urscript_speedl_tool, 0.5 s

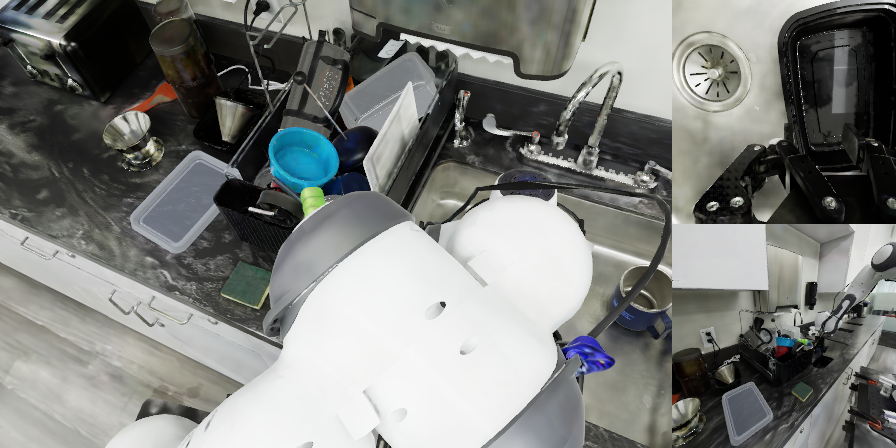R 154 930 399, 1 100 -4, -50 -3 -87, 51. Camera 1046, -12 83 54, 99 14 0

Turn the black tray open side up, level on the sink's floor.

speedl(in_tool([0.000, -0.001, 0.003, 0.00, -0.01, -0.06]), a=5)
rq_move(108)
